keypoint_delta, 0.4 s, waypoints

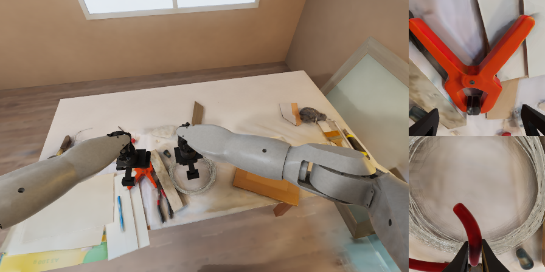R -63 741 423, -2 99 10, -98 0 -22, 13. L -273 736 403, -2 99 16, -100 0 -7, 79. Base. Head 0 53. Camera 816, 0 80 60, 100 0 0

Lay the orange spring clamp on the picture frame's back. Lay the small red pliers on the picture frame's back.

R500500500487500497513500503 L509558488496501493505501493 B500500500
